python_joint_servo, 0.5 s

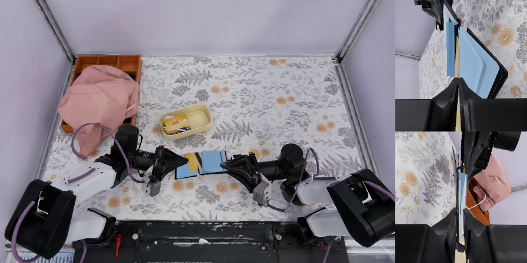R joints 26 77 8 64 -72 -68, 171 -56 145, -12 99 -3, 43 8 90, 8. L joints -22 72 22 15 74 90, 196 66 135, -14 -97 -18, -51 23 -83, 1. Camera -173 8 964, 50 2 -87, 1 -100 -2
right.servo_j([0.451, 1.349, 0.145, 1.110, -1.252, -1.193])
right.gripper.move(0.008)
left.servo_j([-0.390, 1.253, 0.390, 0.265, 1.283, 1.565])
left.gripper.move(0.001)

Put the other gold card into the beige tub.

right.servo_j([0.446, 1.218, 0.242, 0.682, -1.310, -1.403])
right.gripper.move(0.000)
left.servo_j([-0.406, 1.287, 0.551, -0.116, 1.308, 1.812])
left.gripper.move(0.000)
